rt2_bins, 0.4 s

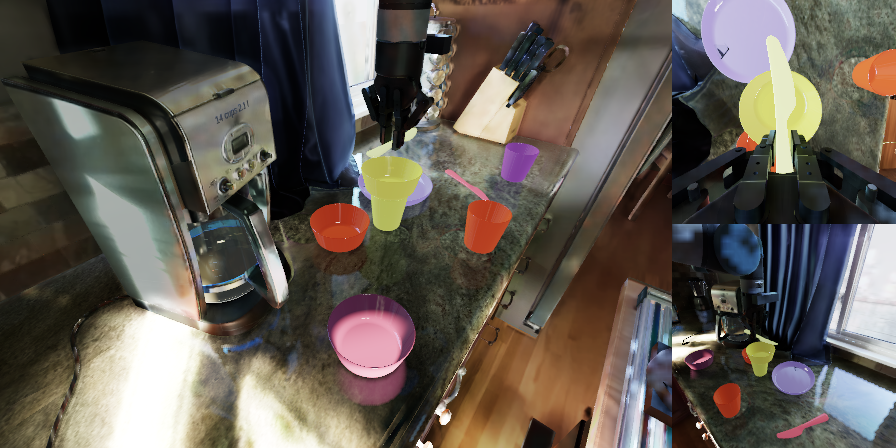R 552 32 203, -1 0 -100, -100 0 1, 16. Camera 251 516 429, 54 -59 -60, -74 -67 -1

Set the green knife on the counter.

0 128 128 128 128 128 128 255
